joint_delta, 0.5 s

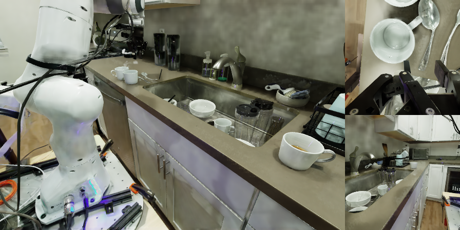R joints 26 26 22 -78 -6 97 127, 481 459 151, -10 -2 -99, 98 19 -10, 40. Camera -21 -494 349, 55 67 -50, 77 -63 0

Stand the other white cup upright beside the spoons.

R502506498514501476499499
